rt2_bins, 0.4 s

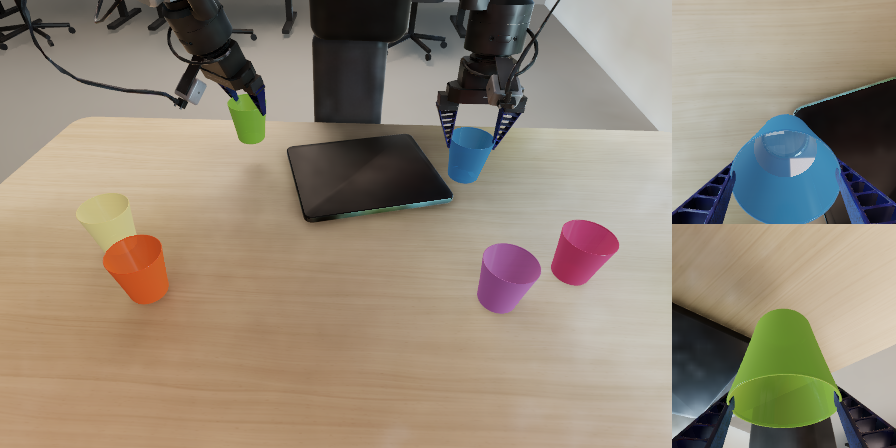R 214 -217 125, -27 21 -94, -61 -79 0, 77. L 333 209 123, 17 0 -99, -1 -100 0, 78. Camera 979 -6 497, -74 -3 -67, -5 100 1

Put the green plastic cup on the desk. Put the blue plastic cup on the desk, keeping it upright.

0 112 70 97 128 128 137 106 142 187 122 128 128 127 107
